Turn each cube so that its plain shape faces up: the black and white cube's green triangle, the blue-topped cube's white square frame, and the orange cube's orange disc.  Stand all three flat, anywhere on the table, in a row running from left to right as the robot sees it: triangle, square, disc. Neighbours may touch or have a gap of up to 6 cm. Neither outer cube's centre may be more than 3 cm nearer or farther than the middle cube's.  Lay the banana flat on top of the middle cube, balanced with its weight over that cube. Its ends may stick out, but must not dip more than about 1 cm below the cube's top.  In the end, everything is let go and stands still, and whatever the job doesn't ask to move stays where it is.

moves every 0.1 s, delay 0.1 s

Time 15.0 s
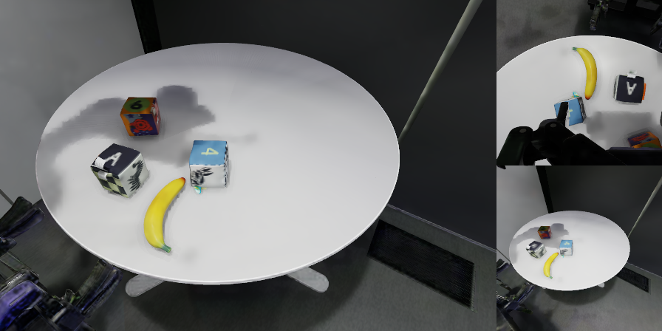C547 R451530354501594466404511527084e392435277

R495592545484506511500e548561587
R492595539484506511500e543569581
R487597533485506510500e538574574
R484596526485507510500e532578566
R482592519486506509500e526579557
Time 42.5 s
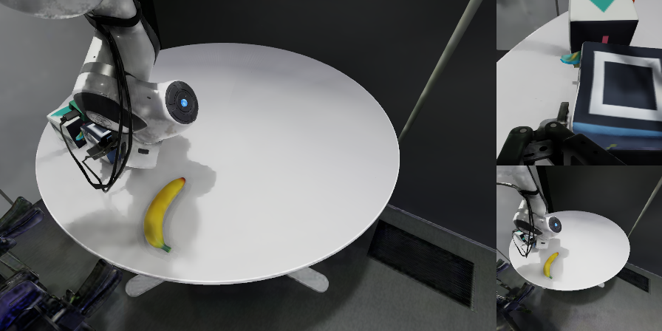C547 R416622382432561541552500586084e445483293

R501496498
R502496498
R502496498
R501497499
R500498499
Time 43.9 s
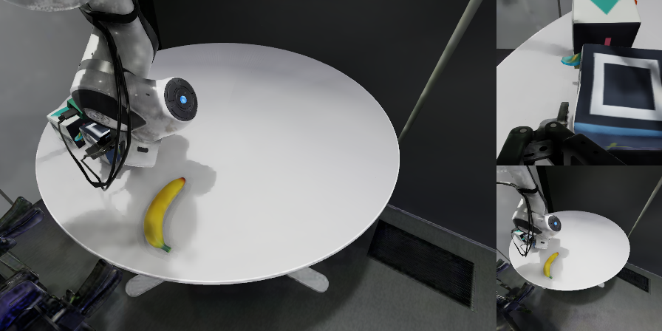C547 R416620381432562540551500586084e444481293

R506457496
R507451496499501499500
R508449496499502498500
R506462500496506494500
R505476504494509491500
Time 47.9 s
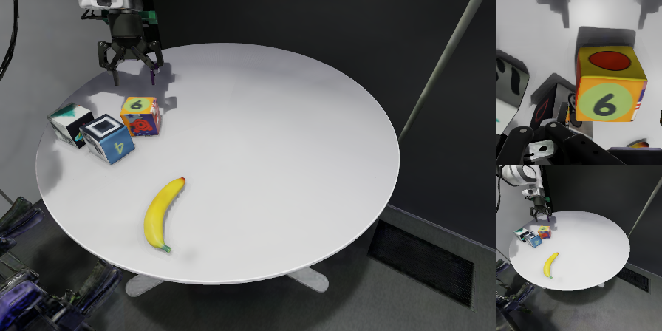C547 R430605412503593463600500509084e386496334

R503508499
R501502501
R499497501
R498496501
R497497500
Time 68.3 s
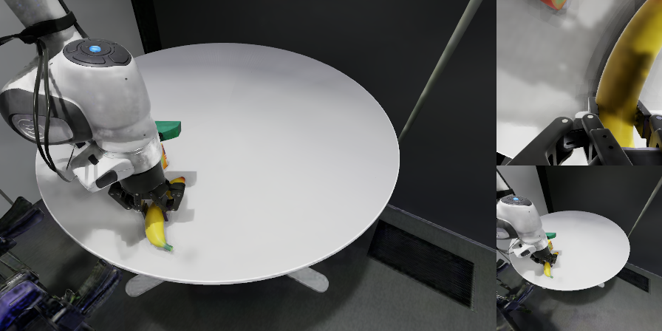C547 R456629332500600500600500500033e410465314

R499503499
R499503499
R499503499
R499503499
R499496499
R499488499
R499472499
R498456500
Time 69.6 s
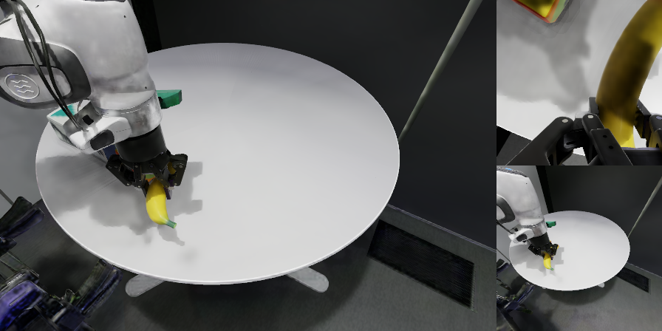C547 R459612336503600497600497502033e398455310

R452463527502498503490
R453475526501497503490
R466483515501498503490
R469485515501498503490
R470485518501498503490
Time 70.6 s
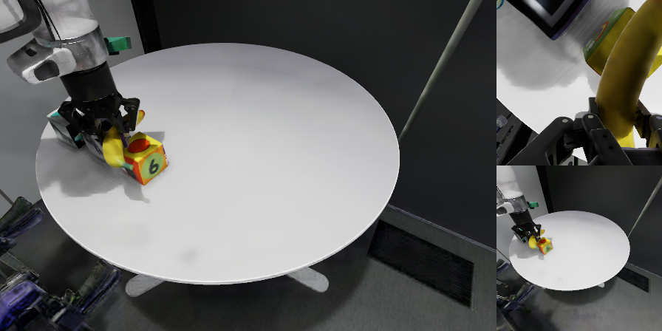C547 R435601357502600499599498511033e382448305

R475486523
R474488524501498502490
R474490525500498502490
R471491530500497502490
R477492523
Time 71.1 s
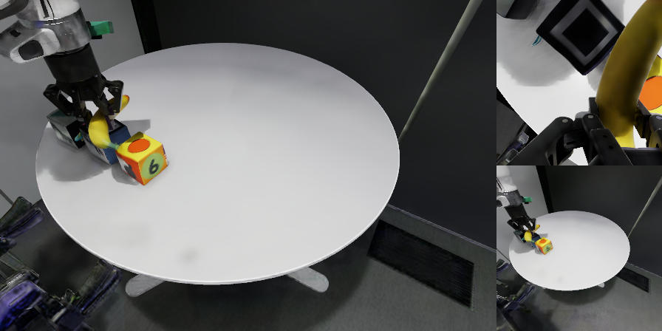C547 R425598367501600500599499514033e377448306

R477500523
R479506521499498501490
R480509521
R485508517
R489510513
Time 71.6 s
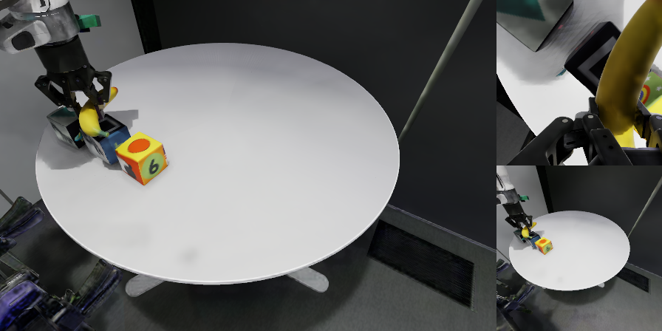C547 R417600376501600500598499518033e374451309

R492511509
R494510507500501502490
R495509506
R495507506502501503490
R496506506502502503490
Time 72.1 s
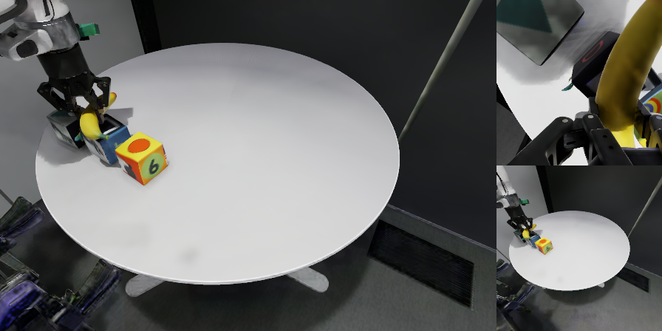C547 R414605378502600497598498520033e372455313

R497502506503502503490
R499502506503501502490
R499503505503501502490
R499503505503501502490
R499501504503501502490
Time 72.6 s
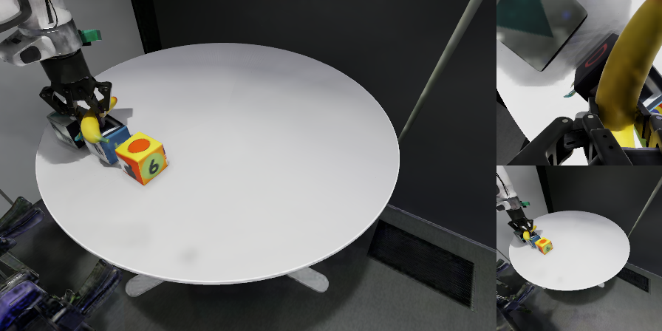C547 R414608379502600497598499519033e372457315

R500499504503501502490
R500496504503501502490
R500495504503501502490
R499495504503501502490
R499495504503501502490
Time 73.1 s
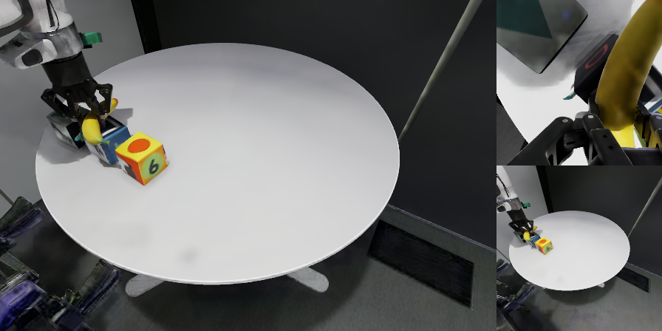C547 R414609379502600497598499519033e372458315

R499495503503500502490
R499495501502500502490
R498495500
R498495499
R497496499
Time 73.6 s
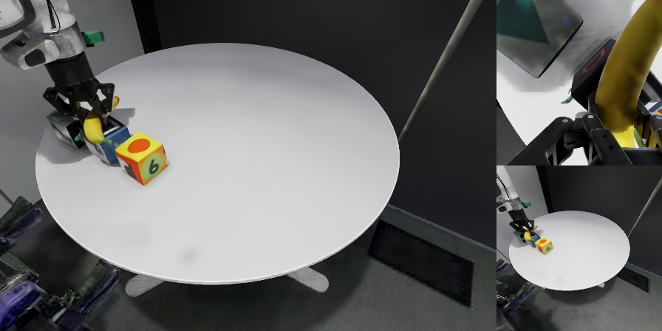C547 R414609380501600499598499518033e374458315

R497498497
R498500496
R499501495
R500501496
R500500498
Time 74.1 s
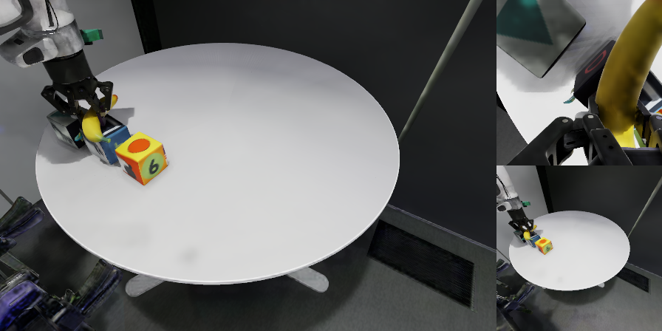C547 R413608380500600500598500519033e374457315

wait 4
R500501500
R500503500
R500504500500499500540
R500504500500499500540
R500503500500499500540
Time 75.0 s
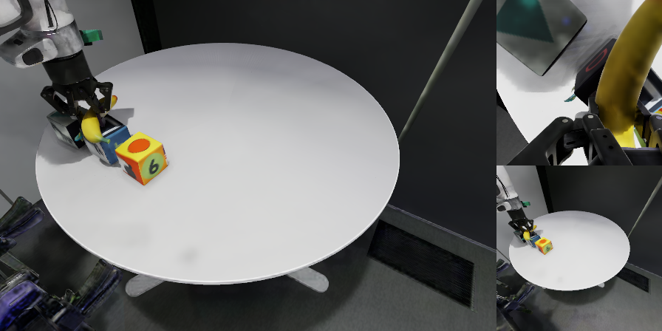C547 R413608380500600499598500519037e374457315

R500503501500500500540
R500500501500500500535
R500496501500500500527
R501486501500500500519
R501475501500500500511
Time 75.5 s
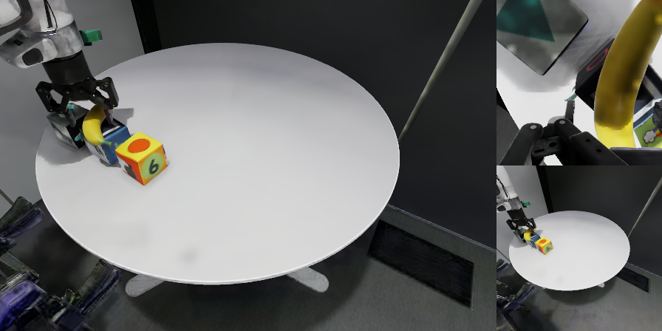C547 R413608380500600500598500519077e374456314

R501463500
R500454497
R498455495
R497459493
R498473492
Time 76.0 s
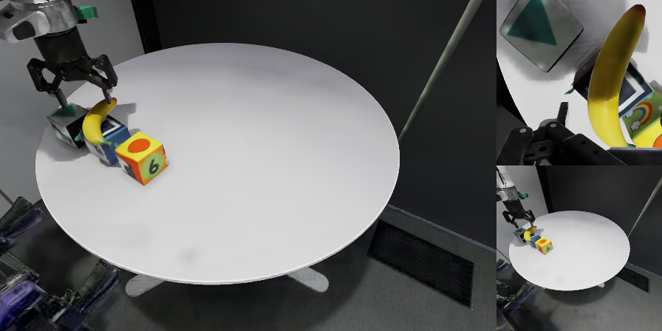C547 R414596382499600501598501520084e374451308

R499485492
R500494493497501498500
R501498494497501497500
R502499495497501497500
R501498497
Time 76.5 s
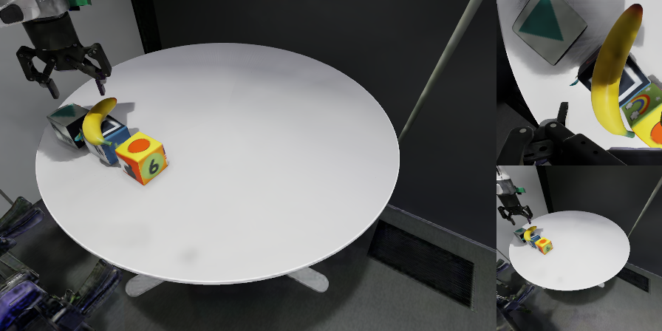C547 R413591380499600501598501520084e374447304

R501498499
hold
hold
hold
hold
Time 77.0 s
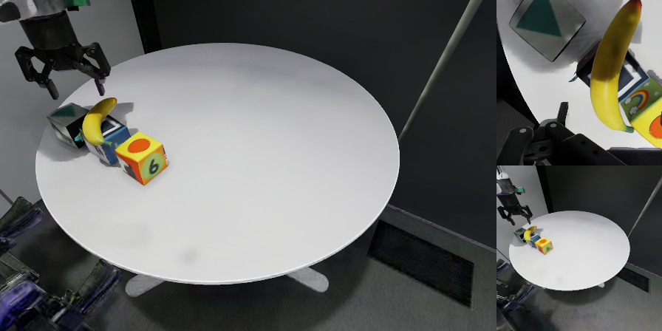C547 R413591380500600499598500519084e373447304

hold
hold
hold
hold
hold
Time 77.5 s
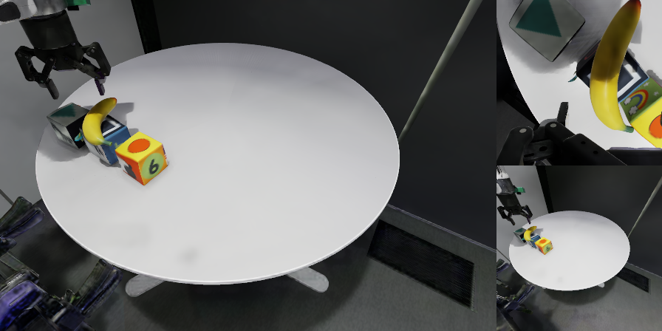C547 R413591380500600499598500519084e373447304

hold
hold
hold
hold
hold
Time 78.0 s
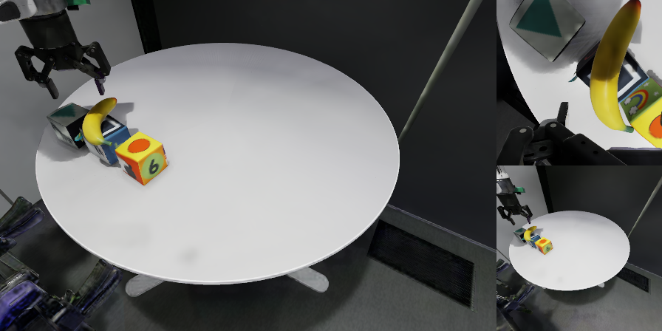C547 R413591380500600499598500519084e373447304

hold
hold
hold
hold
hold
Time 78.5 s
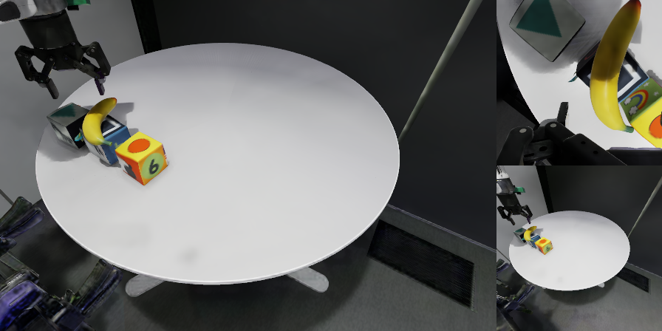C547 R413591380500600499598500519084e373447304

done
